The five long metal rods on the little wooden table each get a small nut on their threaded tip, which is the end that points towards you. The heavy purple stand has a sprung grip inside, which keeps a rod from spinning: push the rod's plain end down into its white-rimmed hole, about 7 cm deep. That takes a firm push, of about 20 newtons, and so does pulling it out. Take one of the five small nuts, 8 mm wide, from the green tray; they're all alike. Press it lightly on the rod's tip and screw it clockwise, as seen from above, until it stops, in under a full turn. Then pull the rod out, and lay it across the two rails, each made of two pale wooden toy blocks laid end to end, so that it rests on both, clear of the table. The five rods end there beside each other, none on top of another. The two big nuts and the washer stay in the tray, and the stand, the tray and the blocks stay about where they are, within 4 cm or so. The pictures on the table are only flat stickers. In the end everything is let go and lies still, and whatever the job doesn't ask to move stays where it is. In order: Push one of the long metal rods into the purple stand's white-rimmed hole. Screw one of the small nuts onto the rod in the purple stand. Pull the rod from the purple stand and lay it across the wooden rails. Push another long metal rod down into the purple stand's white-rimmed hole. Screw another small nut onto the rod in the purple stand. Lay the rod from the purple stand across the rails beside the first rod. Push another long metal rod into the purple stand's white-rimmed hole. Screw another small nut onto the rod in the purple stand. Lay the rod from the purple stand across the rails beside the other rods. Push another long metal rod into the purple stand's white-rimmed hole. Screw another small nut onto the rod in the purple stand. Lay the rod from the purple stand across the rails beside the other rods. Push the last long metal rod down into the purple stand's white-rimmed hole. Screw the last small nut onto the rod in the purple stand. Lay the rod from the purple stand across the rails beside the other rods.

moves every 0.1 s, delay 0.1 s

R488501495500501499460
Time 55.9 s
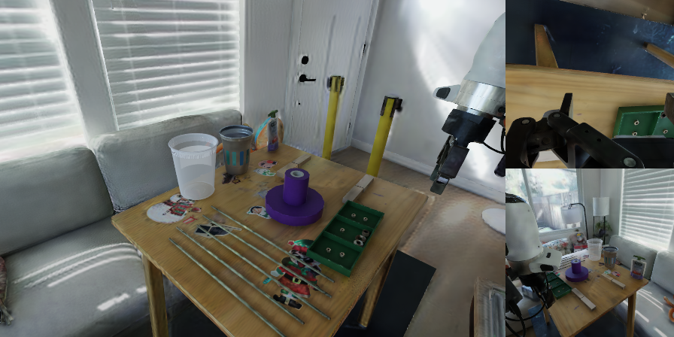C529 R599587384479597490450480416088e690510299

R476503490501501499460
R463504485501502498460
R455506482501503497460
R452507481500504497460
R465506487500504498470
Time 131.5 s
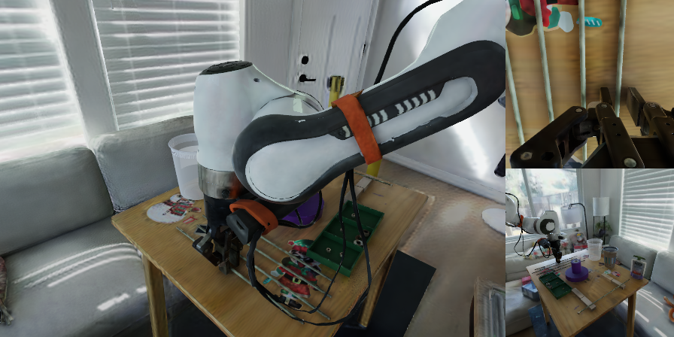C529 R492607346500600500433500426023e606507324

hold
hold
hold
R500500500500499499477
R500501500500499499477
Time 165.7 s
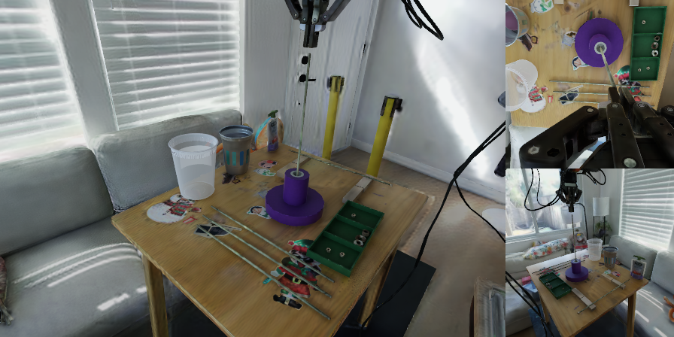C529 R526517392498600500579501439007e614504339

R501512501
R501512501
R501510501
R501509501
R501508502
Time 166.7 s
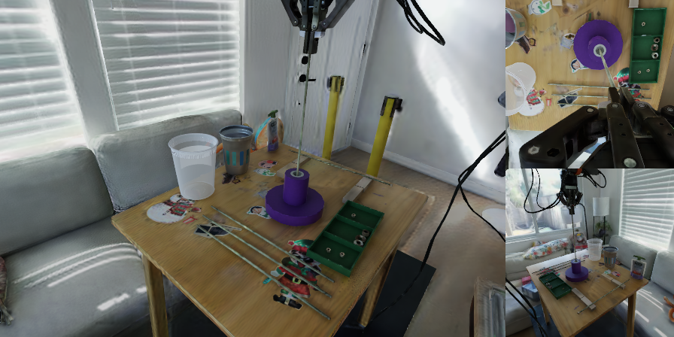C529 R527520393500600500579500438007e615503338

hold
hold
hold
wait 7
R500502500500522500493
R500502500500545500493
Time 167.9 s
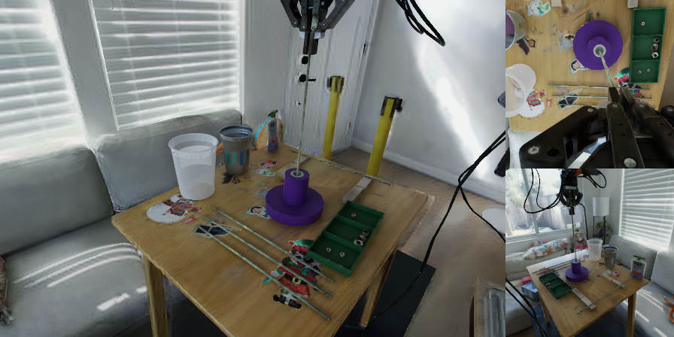C529 R527520393500600500577500436007e615503338

R500502500500563500493
R500502500500571500493
R500502500500575500493
R499502500500575500493
R499501500500555500493
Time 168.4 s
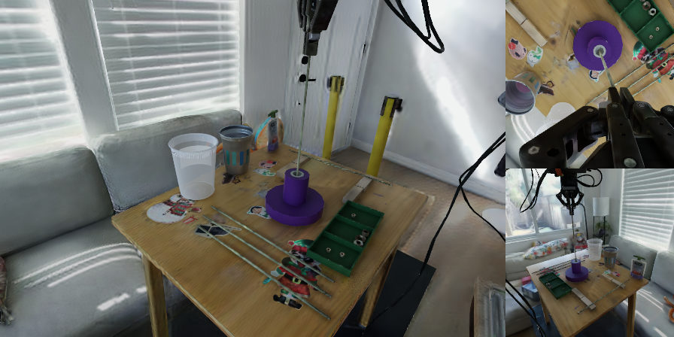C529 R527520393500600500508500400007e615503338

R499502501500556500493
R499502501500562500493
R499502501500571501493
R499502501500575501493
R499502501499577501493
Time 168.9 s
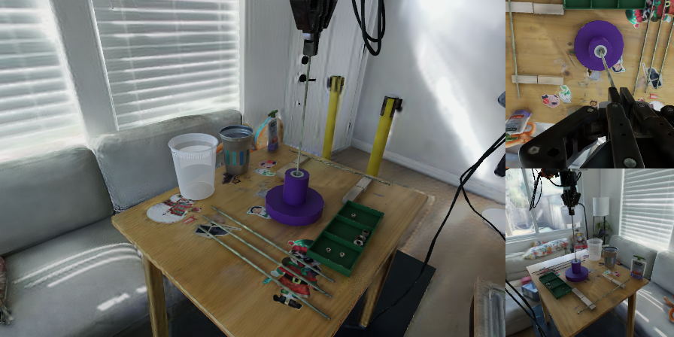C529 R527520393501600501433501425007e615503337

R500502501499578501493
R500502501499577501493
R499502501499557501493
R499502501499557501493
R499502501499562501493
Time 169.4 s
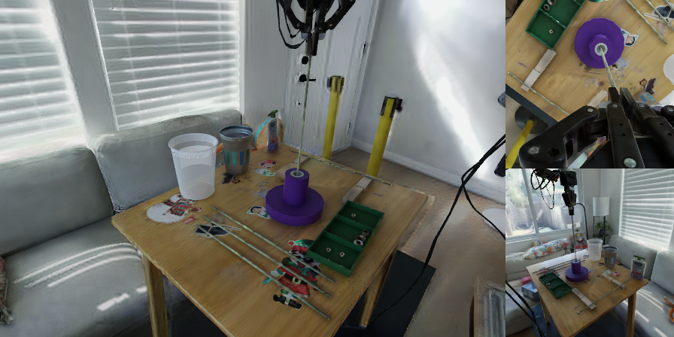C529 R527520393501600502400501506007e615503336

R499502501499571502493
R499502501498575502493
R499502500498577502493
R499502500498578502493
R499502500498579501493
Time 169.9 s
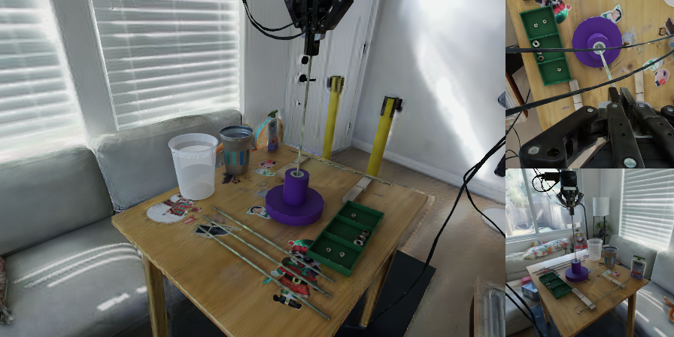C529 R527520393501600502442499581008e615503336

R498502500498556501493
R498502499498534501493
R498502500499516500493
R498502500499507500493
R498502500499503500493
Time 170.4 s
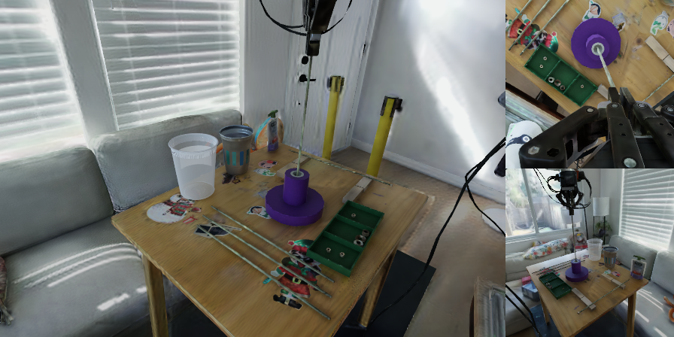C529 R527520393501600501495499600008e615503336

R498502500
R498502500
R498502500
R498502500
R498502500
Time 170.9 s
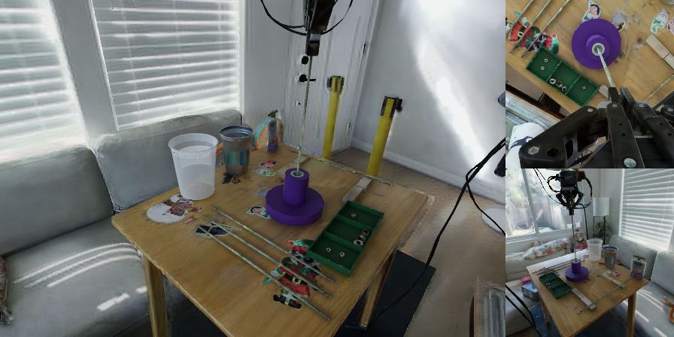C529 R527520393500600501497499600008e615503336

R498502500
R498502500
R498502500
R498501500499500500521
R498500500499500500521
R498500500499500500519
R498496500500500501509
R500486501499498505500
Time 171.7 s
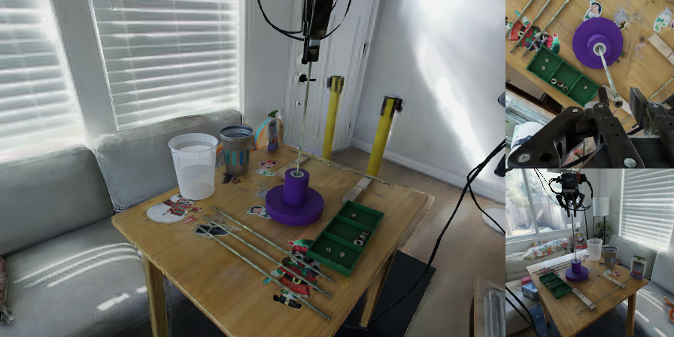C529 R527523393502600500498500600028e615503336

R502477501497496509500
R507477506495494515500
R511480512494491520500
R514486515492489524500
R517493513490487526500
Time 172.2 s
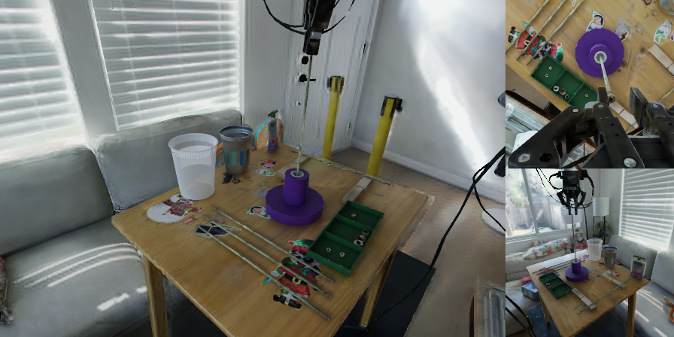C529 R527520395491599495495505600028e619502336

R516501508490487527500
R514508505490486527500
R509516498490486527500
R505521494491486527500
R503524492492487527500
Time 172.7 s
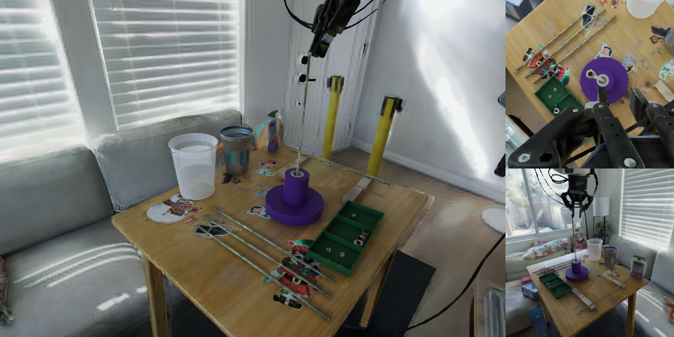C529 R531523400464591478480515597028e637497336

R502525492492487527500
R503523492492488528500
R503522494493488528500
R503521496494489528500
R502520497494489528500
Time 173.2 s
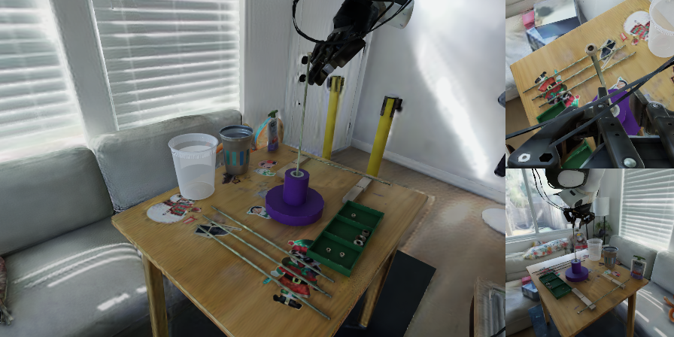C529 R530535398444573460463521590028e648496337

R501519497494490528500
R500519498495490527500
R499520500495490527500
R499520501495490526500
R498522502496490526500
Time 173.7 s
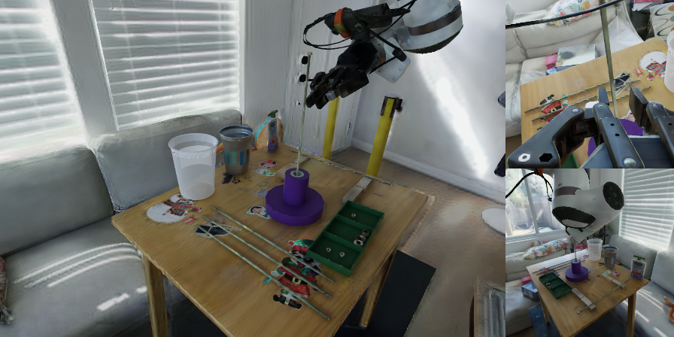C529 R531545396430545445447519583028e648497339

R497524504496490525500
R495525504497490525500
R493526505498490523500
R494521507501493517500
R491518504502494513500
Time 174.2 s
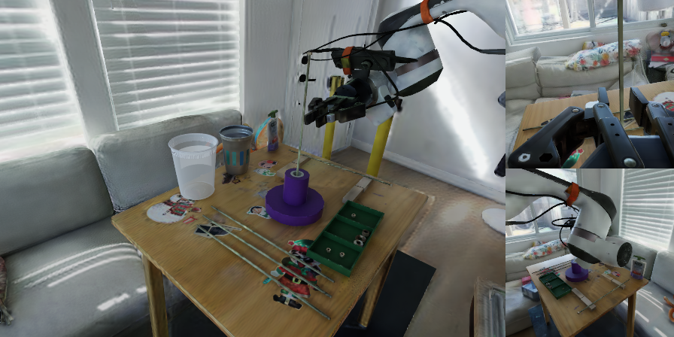C529 R531554394427515433434511574028e632499342

R490510500502495511500
R490503498502495511500
R492499499503496508500
R493498500503496507500
R494497499503496506500
